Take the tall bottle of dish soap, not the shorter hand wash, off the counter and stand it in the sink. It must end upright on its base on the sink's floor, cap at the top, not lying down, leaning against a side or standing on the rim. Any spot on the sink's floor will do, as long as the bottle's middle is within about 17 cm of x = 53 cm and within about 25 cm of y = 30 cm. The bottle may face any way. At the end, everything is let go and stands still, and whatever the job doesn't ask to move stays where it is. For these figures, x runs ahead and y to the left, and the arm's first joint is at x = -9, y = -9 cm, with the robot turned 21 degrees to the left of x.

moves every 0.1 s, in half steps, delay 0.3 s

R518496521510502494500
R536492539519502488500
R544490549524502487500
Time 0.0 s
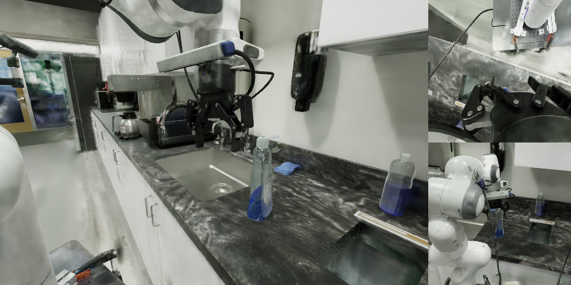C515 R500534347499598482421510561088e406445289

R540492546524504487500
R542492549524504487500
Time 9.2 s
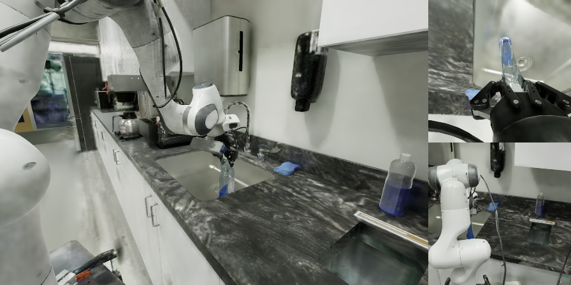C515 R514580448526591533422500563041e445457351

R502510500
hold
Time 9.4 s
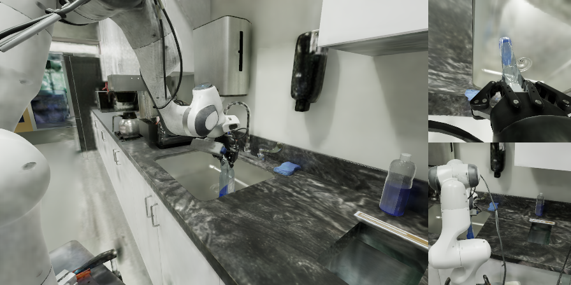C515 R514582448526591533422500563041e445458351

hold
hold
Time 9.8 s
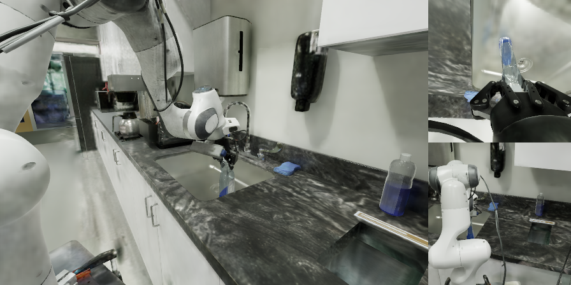C515 R514583448526591533422499563041e446458352

R500510500
R500512500
R500512500
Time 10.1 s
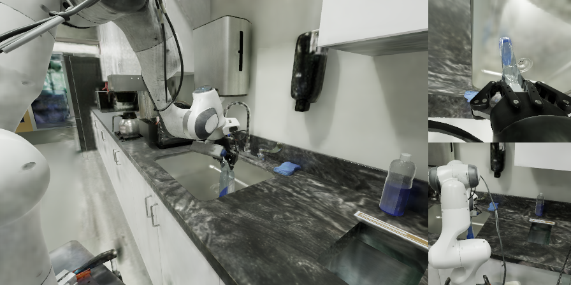C515 R514584448526591533422499562041e446458352

R500510500
R500512500
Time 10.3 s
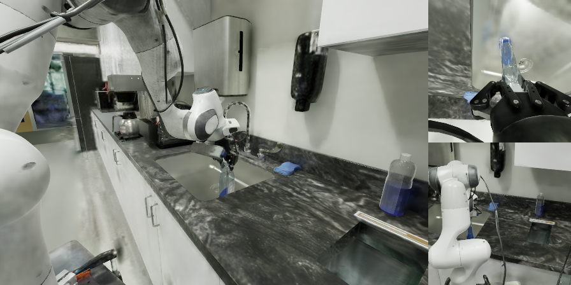C515 R514585448526591533422499562041e446459353

R500516500
R500520500
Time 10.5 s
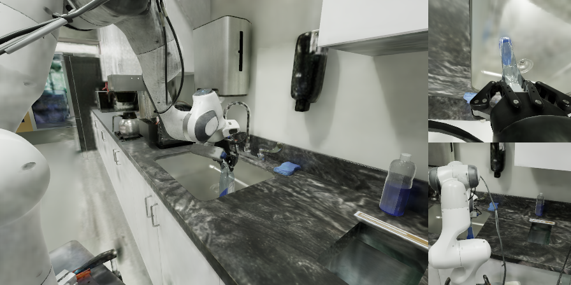C515 R514585448526591533422499562041e446459353

R500500500
R500500500500500500490
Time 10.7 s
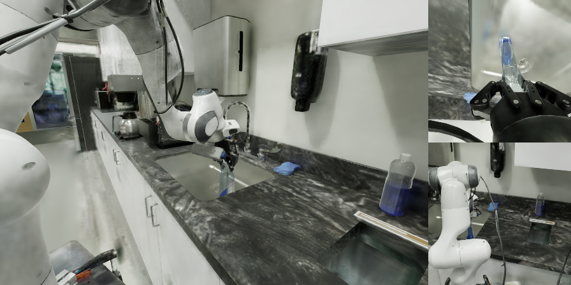C515 R514585448526590534422499562041e446459353

hold
hold
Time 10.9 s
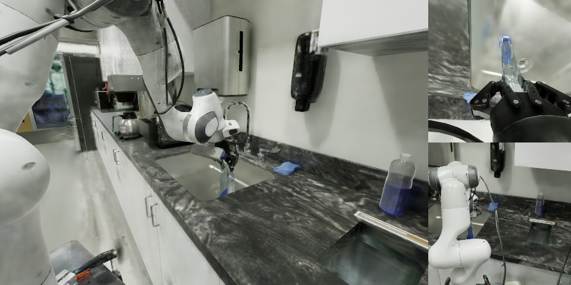C515 R515586448526590534422499562041e446460354

hold
R500502500500500500540
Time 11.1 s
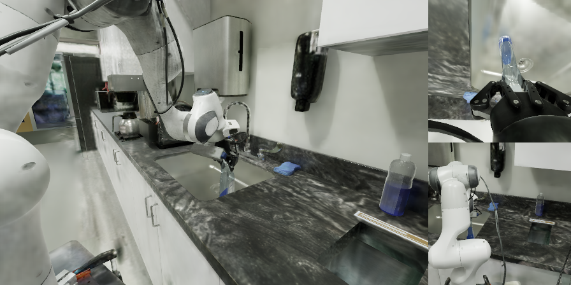C515 R515585448526590534422499562041e446460353

R500502500500500500540
R500500500500500500540
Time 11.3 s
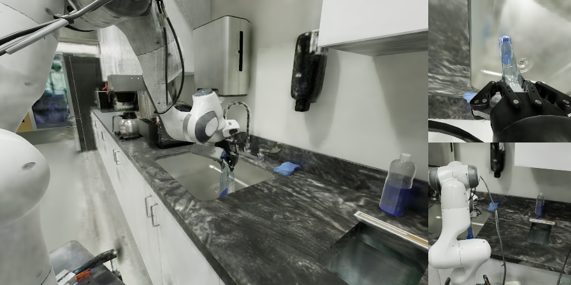C515 R515585448526590534422499562041e446460353

R499500498500500500540
R494482490500500500530
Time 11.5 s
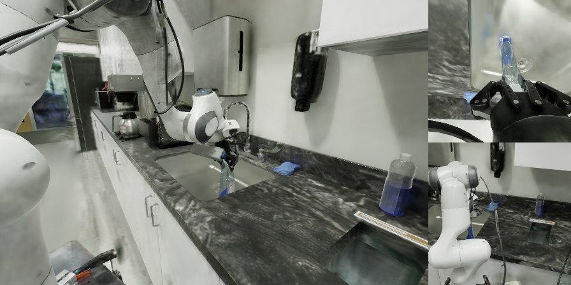C515 R515585448526590534422499562045e446460353

R487462485500500500521
R478428470500500500512
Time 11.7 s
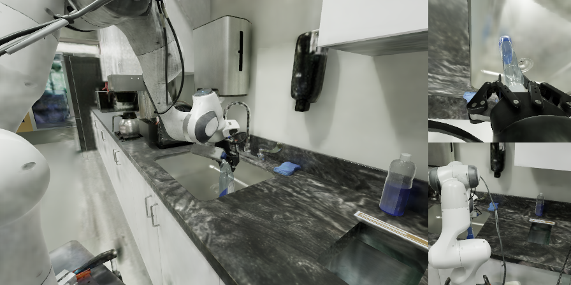C515 R515585448526590534422499562062e446459353

R472410463
R469400456
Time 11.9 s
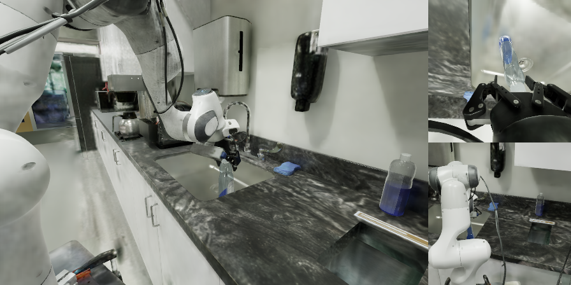C515 R514583448527590534422499562081e445458352

R467402455
R482446473
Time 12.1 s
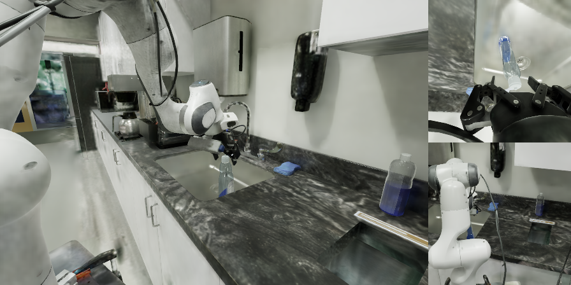C515 R512575445526590535422499562088e442454346

R494488490
R503516503
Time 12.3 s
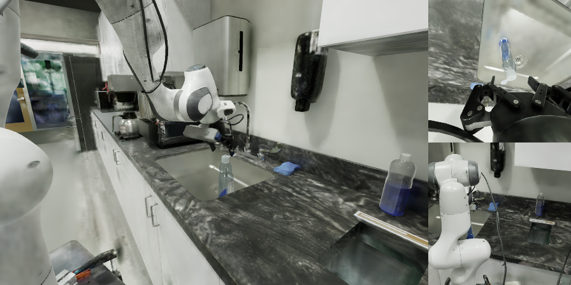C515 R509564441526590535422499562088e437449338

R503506503
R500496498
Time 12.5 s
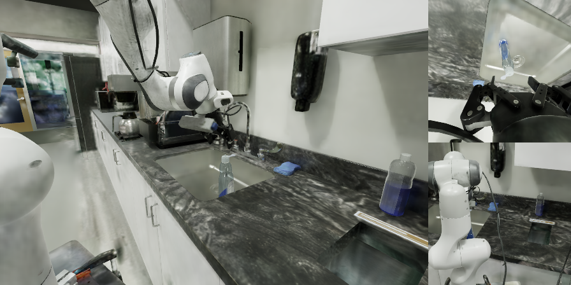C515 R507559438526590535422499562088e435446332

R499496498
hold
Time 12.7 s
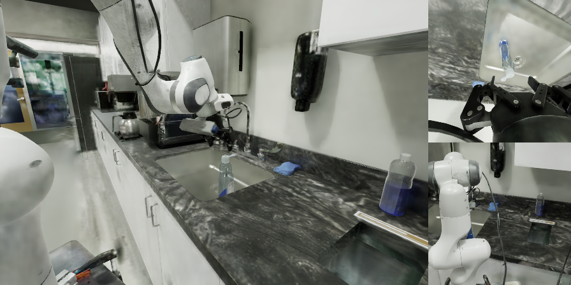C515 R507561439526590534422499562088e435447334

hold
hold
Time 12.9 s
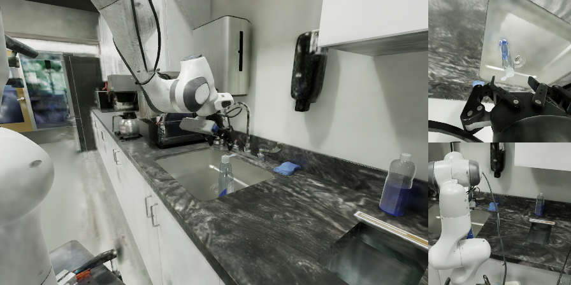C515 R507560439526590534422499562088e435446333

hold
hold
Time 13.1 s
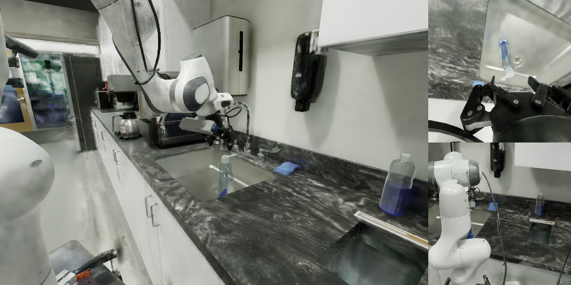C515 R507560439526590534422499562088e435446333

hold
hold
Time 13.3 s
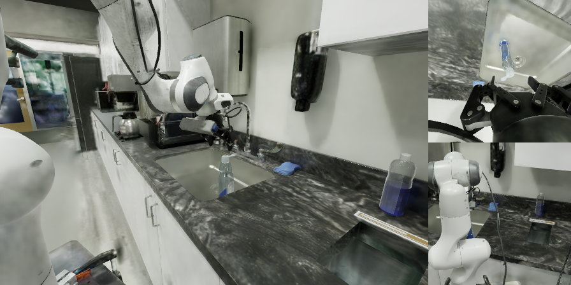C515 R507560439526590534422499562088e435446333

hold
hold
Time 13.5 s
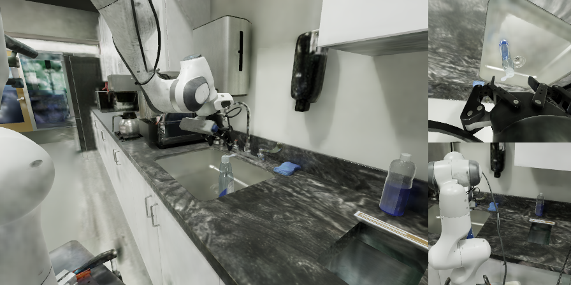C515 R507560439526590534422499562088e435446333

hold
hold
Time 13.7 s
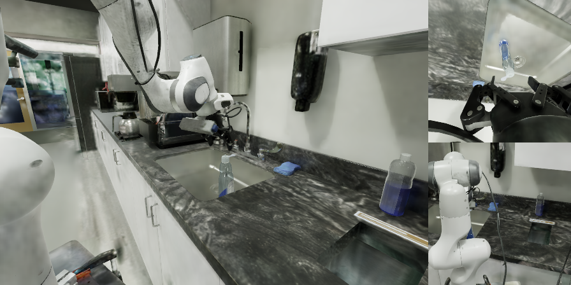C515 R507560439526590534422499562088e435446333

hold
hold
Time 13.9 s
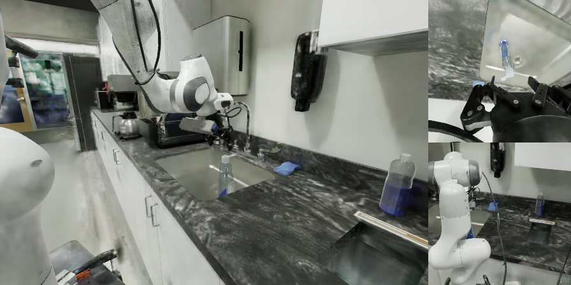C515 R507560439526590534422499562088e435446333

hold
hold
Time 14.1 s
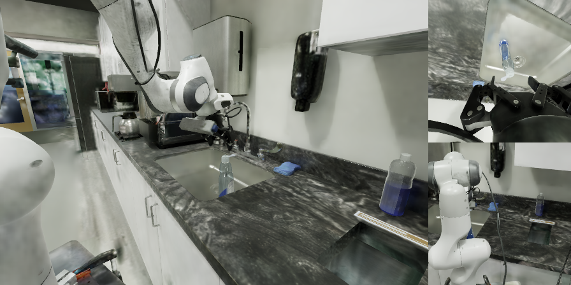C515 R507560439526590534422499562088e435446333

hold
hold
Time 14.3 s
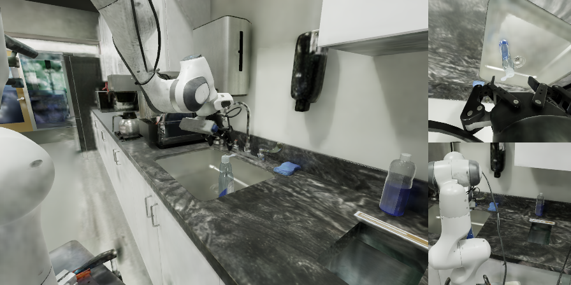C515 R507560439526590534422499562088e435446333

done
